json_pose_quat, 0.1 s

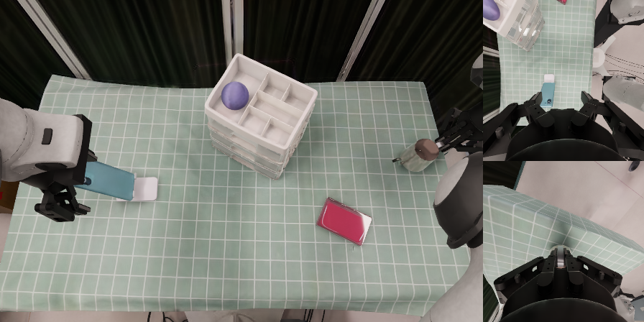R 546 -601 75, -12 31 -94, -93 -38 -1, 13. L 350 203 327, 2 -12 -99, -100 -3 -2, 85. Camera 175 -64 878, 37 0 -93, 1 -100 0
{"right": {"position": [0.546, -0.601, 0.075], "rotation": [0.097, -0.818, 0.550, 0.139], "gripper": 0.013}, "left": {"position": [0.350, 0.203, 0.327], "rotation": [0.036, 0.717, -0.694, 0.051], "gripper": 0.085}}

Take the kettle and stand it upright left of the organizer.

{"right": {"position": [0.541, -0.575, 0.159], "rotation": [0.093, -0.815, 0.552, 0.146], "gripper": 0.000}}
